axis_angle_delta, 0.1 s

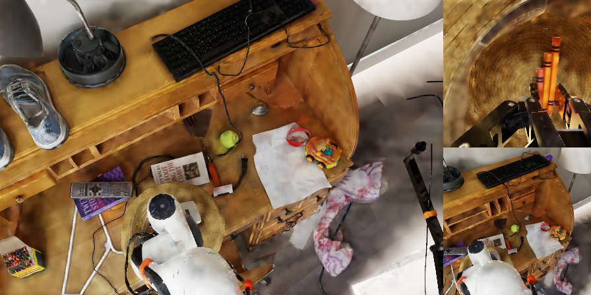R 578 -145 40, 0 0 -100, 91 42 0, 20. Camera 255 -60 1403, 30 -27 -91, -66 -75 0

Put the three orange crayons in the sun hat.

position: 0.5 0.0 -0.7; rotation: -0.63 0.07 -0.78 0.6; gripper: 0.0
